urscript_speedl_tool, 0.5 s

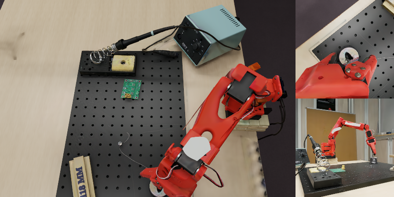R 19 518 51, -18 96 -20, -78 -2 62, 60. Camera 573, -1 89 45, 100 2 0

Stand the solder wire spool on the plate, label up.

speedl(in_tool([0.001, 0.000, 0.000, 0.00, -0.02, 0.00]), a=5)
rq_move(117)
